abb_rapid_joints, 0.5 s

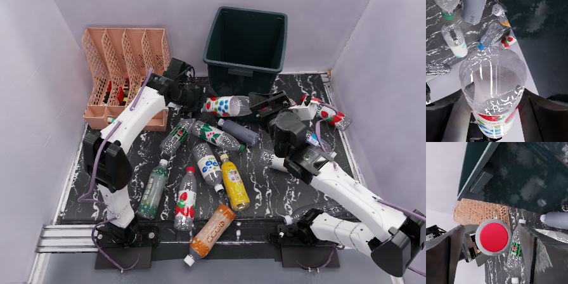R joints 40 58 50 0 36 65, 321 -127 337, 99 6 -10, -5 -52 -85, 70. L joints -27 107 103 -54 24 -108, 374 9 249, 27 -58 -77, 90 -13 42, 56. Camera -178 13 947, 51 0 -86, 0 -100 0
T_ROB_R: MoveAbsJ [40.4,58.3,50.3,-0.1,36.4,64.9], vmax, fine, tool0;
T_ROB_R: g_MoveTo 70.2;
T_ROB_L: MoveAbsJ [-27.0,107.1,103.2,-54.1,23.7,-107.6], vmax, fine, tool0;
T_ROB_L: g_MoveTo 55.8;

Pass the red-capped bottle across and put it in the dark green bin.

T_ROB_R: MoveAbsJ [40.4,58.3,50.4,-0.4,36.3,64.8], vmax, fine, tool0;
T_ROB_R: g_MoveTo 0.0;
T_ROB_L: MoveAbsJ [-27.0,107.1,103.5,-54.0,23.7,-107.7], vmax, fine, tool0;
T_ROB_L: g_MoveTo 15.1;
